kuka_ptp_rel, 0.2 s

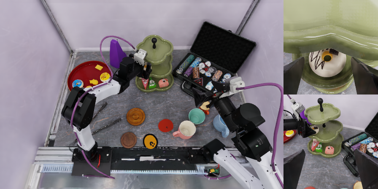R joints 30 26 52 -24 8 3, 200 -214 378, 93 37 4, 37 -93 -4, 87. L joints -31 104 67 20 3 1, 460 26 174, 79 -53 -30, -56 -83 0, 80. Camera -163 5 954, 49 4 -87, 2 -100 -3

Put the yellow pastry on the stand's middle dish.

L: PTP_REL {A1 0.18, A2 -5.46, A3 -4.40, A4 -1.25, A5 0.10, A6 0.02}
L: GRIP(80.1)
